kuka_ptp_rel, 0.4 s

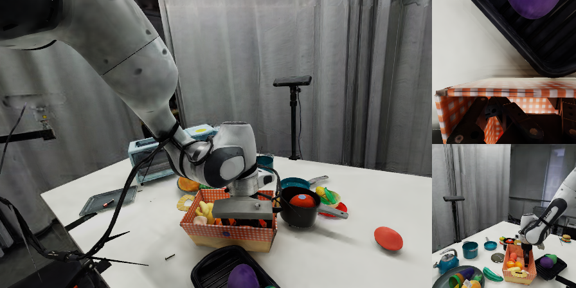R joints -31 34 11 -120 -18 151 -33, 527 -190 16, -6 -3 -100, -46 89 0, 64. Camera 174 -476 471, 67 67 -31, 66 -73 -15

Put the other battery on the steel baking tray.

PTP_REL {A1 -0.18, A2 0.06, A3 0.19, A4 0.09, A5 -0.03, A6 -0.09, A7 -0.02}
GRIP(59.6)
